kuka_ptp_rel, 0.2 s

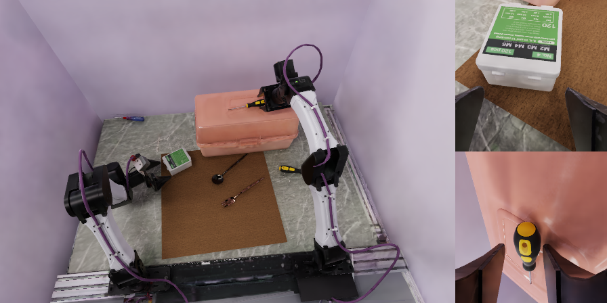R joints 10 134 145 -64 0 91, 566 -171 238, 60 11 -79, -79 -12 -61, 40. L joints 15 123 43 54 69 24, 411 255 35, 55 -82 -14, -83 -56 0, 85. Camera -117 5 946, 55 -3 -84, -8 -100 -2

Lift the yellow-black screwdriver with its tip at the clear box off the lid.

R: PTP_REL {A1 0.13, A2 -0.13, A3 -0.35, A4 0.17, A5 0.11, A6 0.10}
R: GRIP(39.2)
L: PTP_REL {A1 0.08, A2 0.07, A3 -0.06, A4 -0.07, A5 0.06, A6 0.10}
L: GRIP(85.2)
